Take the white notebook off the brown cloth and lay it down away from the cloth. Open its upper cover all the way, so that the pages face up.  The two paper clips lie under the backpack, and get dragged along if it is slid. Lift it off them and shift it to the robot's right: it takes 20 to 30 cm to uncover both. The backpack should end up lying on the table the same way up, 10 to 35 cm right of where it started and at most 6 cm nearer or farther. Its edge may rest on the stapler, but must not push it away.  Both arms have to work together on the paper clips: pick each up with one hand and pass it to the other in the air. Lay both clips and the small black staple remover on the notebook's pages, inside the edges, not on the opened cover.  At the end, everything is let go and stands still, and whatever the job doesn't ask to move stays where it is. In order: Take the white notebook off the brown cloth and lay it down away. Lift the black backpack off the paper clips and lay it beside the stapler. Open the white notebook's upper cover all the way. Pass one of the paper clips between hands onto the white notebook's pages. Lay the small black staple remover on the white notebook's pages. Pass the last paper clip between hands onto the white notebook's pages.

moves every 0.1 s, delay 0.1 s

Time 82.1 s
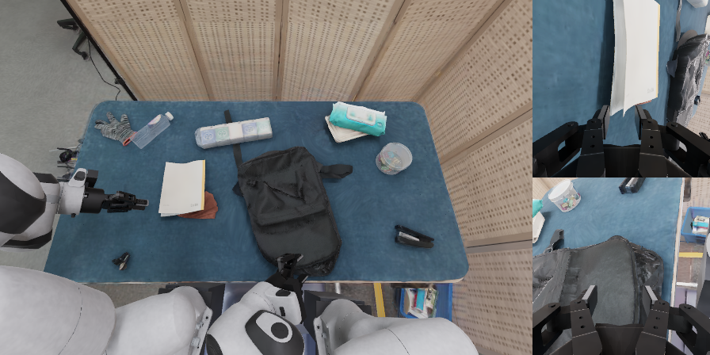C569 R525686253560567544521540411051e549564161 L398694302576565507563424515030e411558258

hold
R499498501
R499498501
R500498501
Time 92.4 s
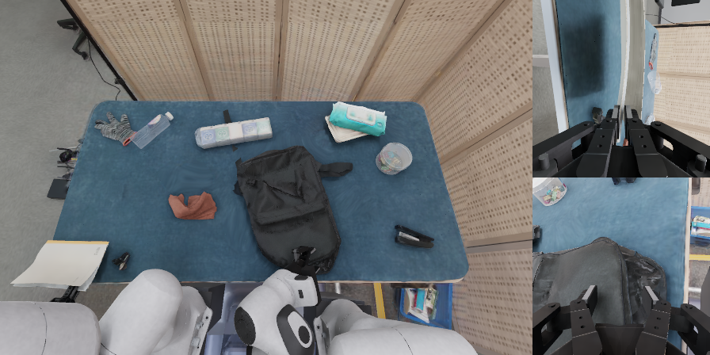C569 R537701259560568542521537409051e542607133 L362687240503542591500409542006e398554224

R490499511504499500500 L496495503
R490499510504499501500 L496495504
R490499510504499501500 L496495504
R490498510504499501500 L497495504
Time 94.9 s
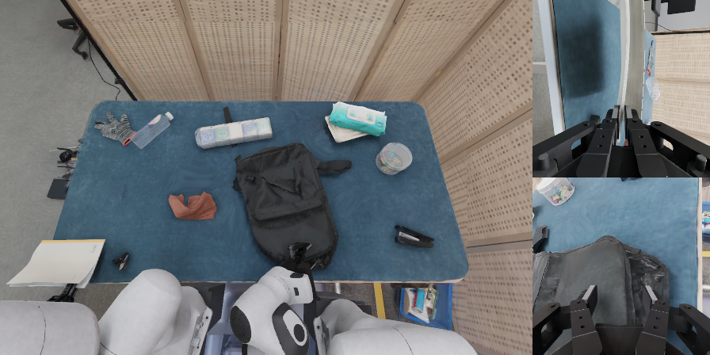C569 R534700262559568545520541411051e540613132 L361690242499542591500409542006e396556226

R505493508e497509499 L502551492483503499494
R506496510 L500545490478503500494
R506499512 L498540490475502500494
R506498511 L499533492479502500493
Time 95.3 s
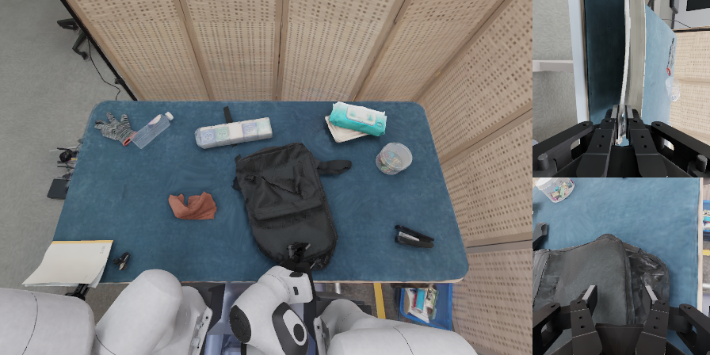C569 R533700263558568544521540411051e540614132 L361700241500552585500415552008e390559231

R506498510 L502522495486501499491
R506497509 L504514496491501499490
R505497508 L504512494493500499490
R505496507502499498500 L504512494494500499513
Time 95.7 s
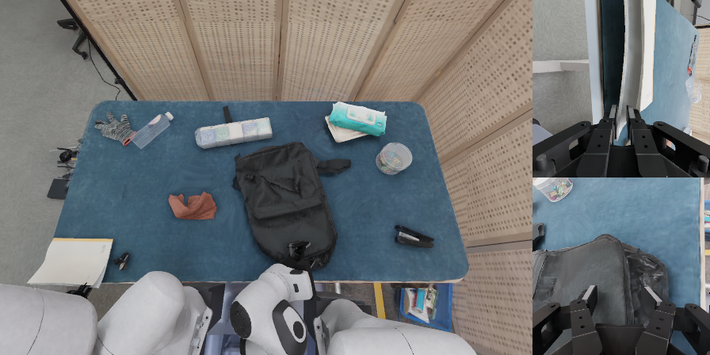C569 R534701263558569543520540410051e538614133 L360704241501560580501420560011e392558233

R504495507502499498500 L504512494494500499513
R504495507 L504511494494500499513
R504496505 L502506498497500499500
R504497504 L500501502
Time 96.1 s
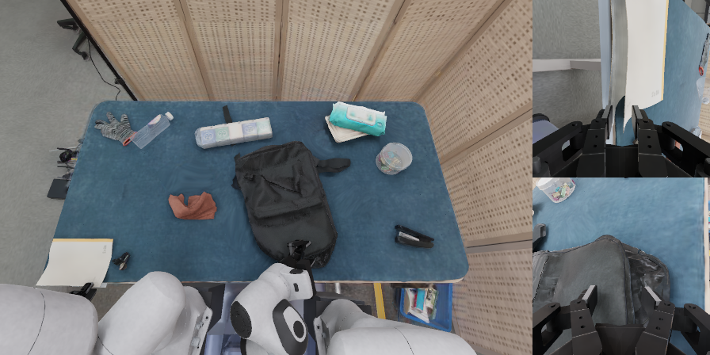C569 R534701265559568545521541411051e538615133 L362707239501565576501424565023e392558234

R504498501 L498499503
R503500499 L497498502
R501500497 L497498501
R501501496 L497498500
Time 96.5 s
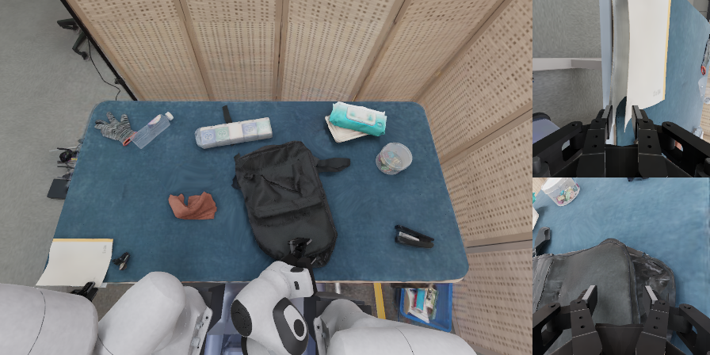C569 R535700266559566546522542412051e537617132 L362707240502565576500424565023e392558234

R501501496 L497498500
R501500496 L497498500
R501500496 L497498500
R501500496 L498498500
R501500496
R501500496
R501500496
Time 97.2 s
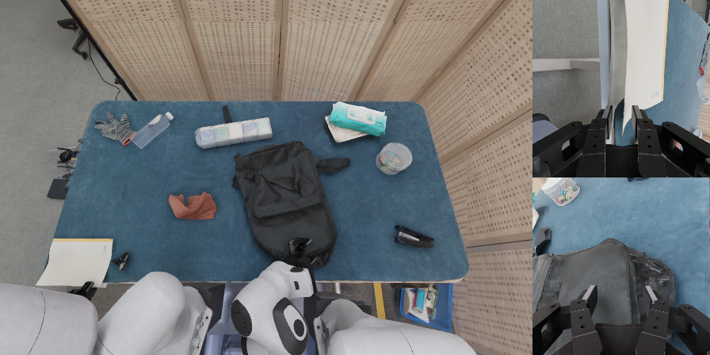C569 R535700266559566546522542412051e537617132 L361707240501565576501424565023e392558234

R501500497
R500500497
R500500497
R501500498
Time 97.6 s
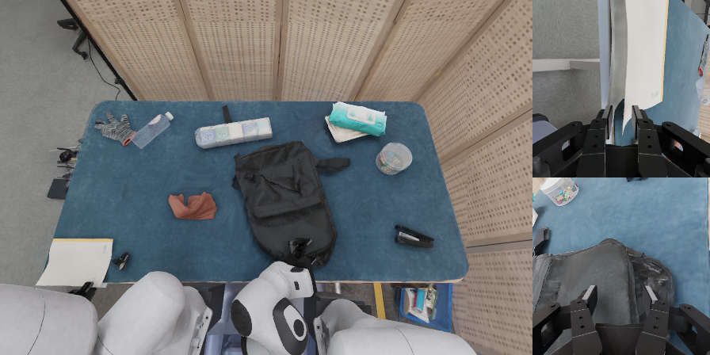C569 R535700266559567545522541411051e537617132 L361706240501564577500423564023e392558234

hold
hold
hold
hold
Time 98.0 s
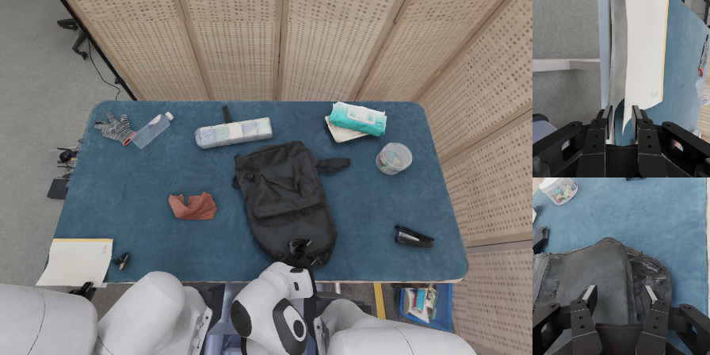C569 R534700265559567545522540411051e538616132 L361706240501564577500423564023e392558234

R502499501
R502499501
R502499501
R503494500 L501501490
R503489498 L501502480
R502490497 L497501474494501500500
R502493497 L492500471488501500500
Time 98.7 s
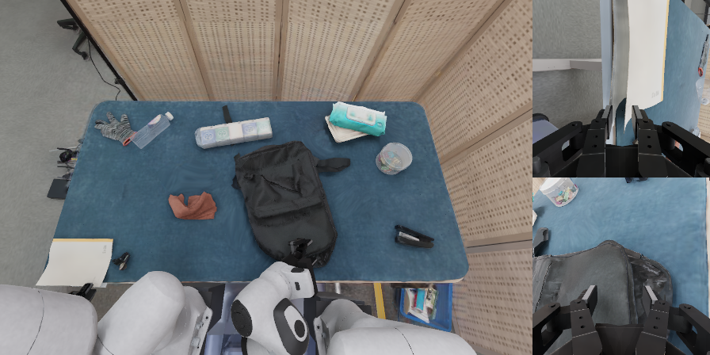C569 R535698265559567545521541411051e538616132 L361706237501565576500424565023e393558233

R501497497 L484497476476501500509
R501499498e508509497 L477492484467500500509
R502500502e502513498 L471484496463500501514
R502500506 L471478507464499503506
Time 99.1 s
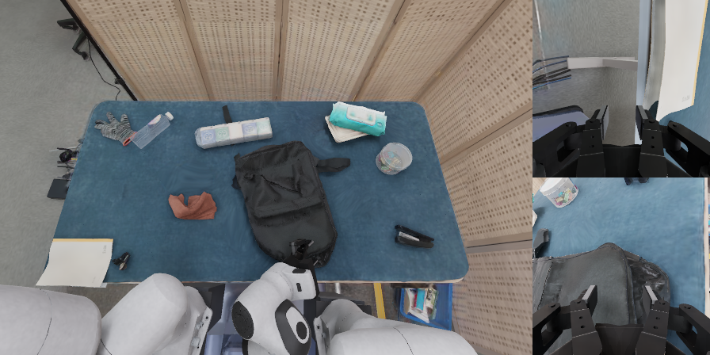C569 R536698264559567544521540411051e540615132 L356708226504582557500443582033e398555233

R502500510 L475478510466498504511
R502500514 L479480506467498505506
R501500513 L482484502470498505509
R500501513 L482487500470498505500
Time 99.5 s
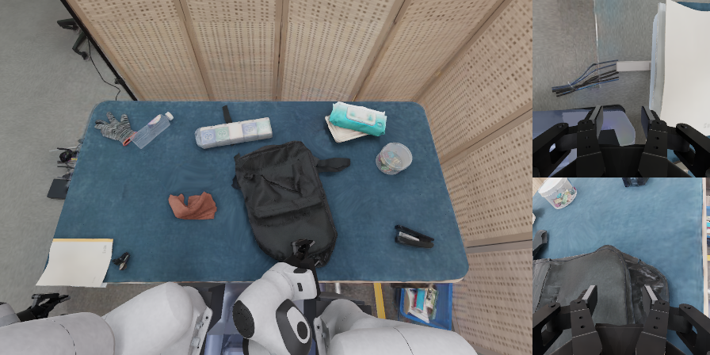C569 R537698264560567544521539411051e540615132 L347703226505598522502478598044e411549225

R498503513e491526499 L484489500474498505506
R497505514e490528499 L485490501478498505500
R496504514 L488492503486498505500
R496502514503499500500 L491493505494498505500
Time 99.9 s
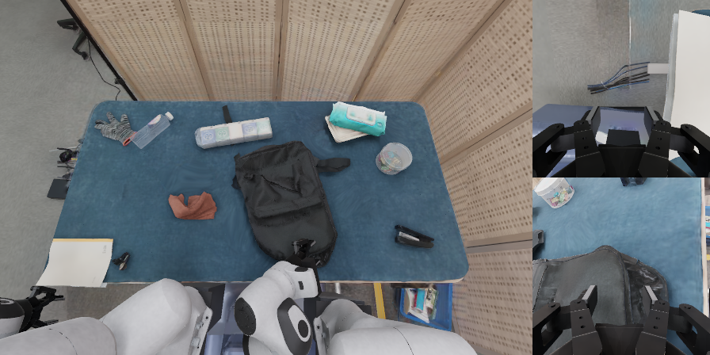C569 R537699264560568542520538410051e539615132 L344701225503600496502504600050e413549222

R495501514503499500500 L495495504499499503500
R495501514 L498497503
R495502513 L499497503
R495502513 L499497504
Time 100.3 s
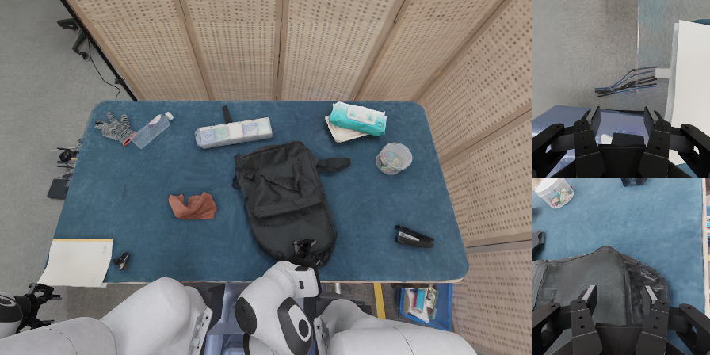C569 R538699265560568542520538410051e539616132 L342700225501600492502508600050e413549222

R494500513503499499500 L499497505
R494499511503499499500 L499497505
R495498508 L499497504
R497499504 L500498502
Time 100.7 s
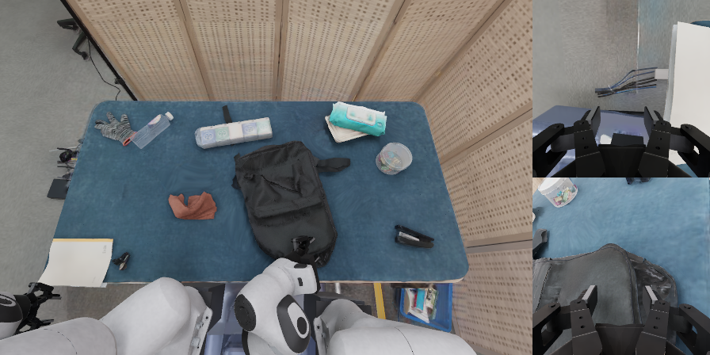C569 R537699267560567544521540411051e537620132 L342699226501600492501508600050e413549222

hold
R501500497
R501500497 L503502500
R501500497 L503502501
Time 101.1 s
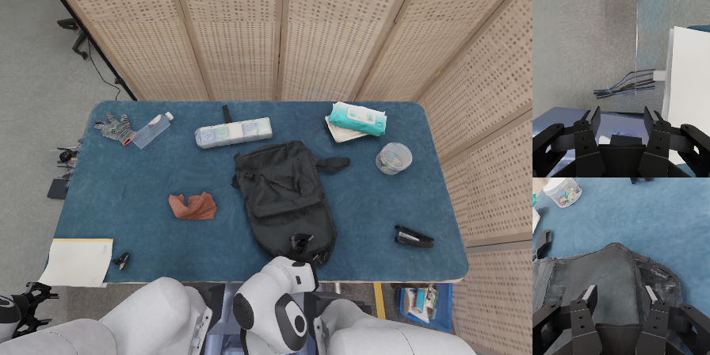C569 R536699269560566545522541411051e536623132 L341699226500600493501507600050e414549221

R501500497 L503502501
R501500497 L502501500
R501500497
R501500497
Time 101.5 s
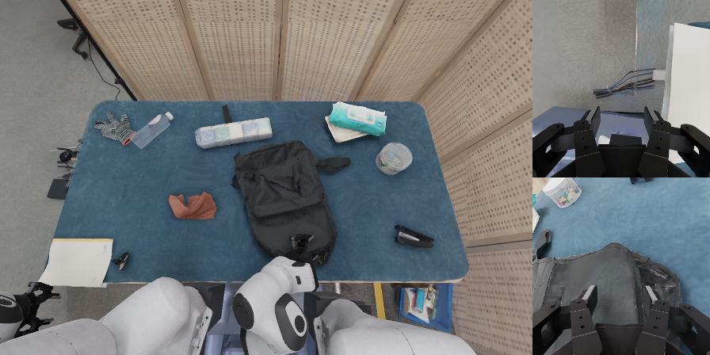C569 R536699269560566545522541411051e536623132 L342699226500600493501507600050e414549221

R500500497
R500500498
R500502499
R499504501
R500504501
R500504501
R500495503
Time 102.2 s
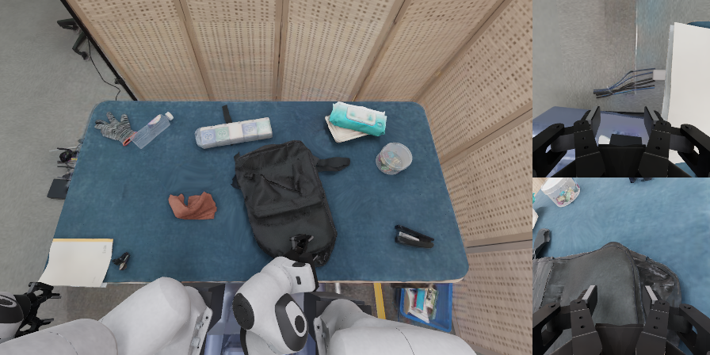C569 R536699268560567545521541411051e536623132 L342699226500600493501507600050e414549221

R499487505
R499478509
R500470512
R501464516
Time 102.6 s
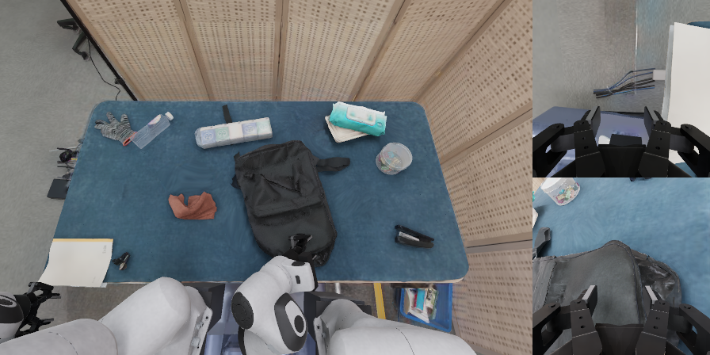C569 R535697269559568544520540411051e536622132 L342699226500600493501507600050e414549221

R501462519
R500461523502499497500
R500461526503499497500e476504507
R502470523503500497460e478503507
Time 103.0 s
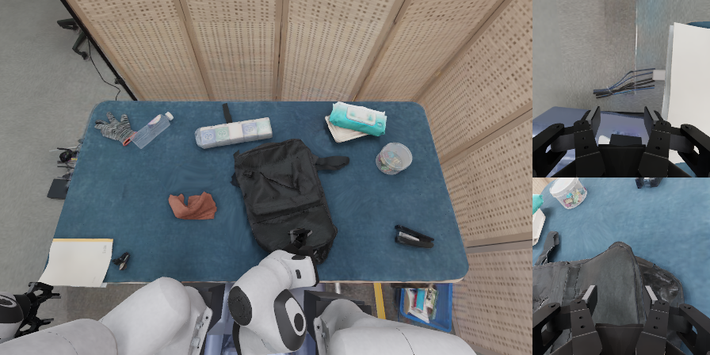C569 R533689272558569543521539410051e534621133 L342699226500600493501507600050e414549221

R504480518502500497460
R504488513502500497460
R503491511502500496465
R502492510502499496480
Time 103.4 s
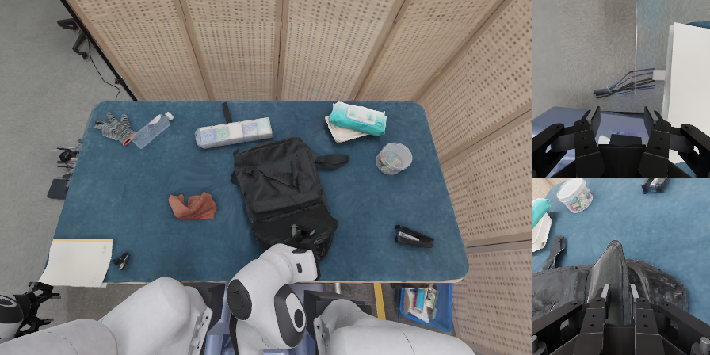C569 R534684275557569544520540410020e531621134 L342699226500600493501507600050e414549221

R503496507501500496481
R503498506501500496481
R503499505500500497490
R503500504
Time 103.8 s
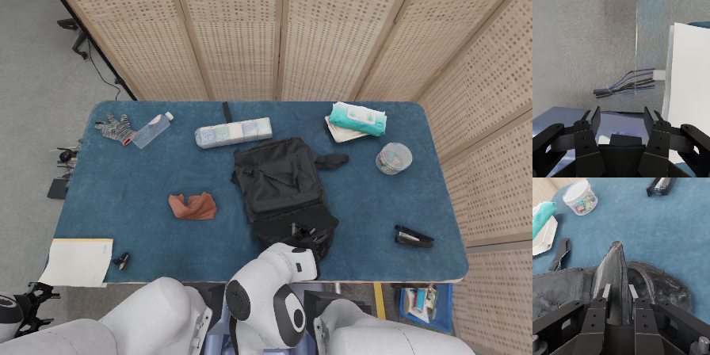C569 R533683276558568545521541411018e531622134 L342699226500600493501507600050e414549221

R503500504
R503500504
R503500504
R503501504
R503501504
R503501504
R503501503
R503501503
R503501503
R503501503
R503501503
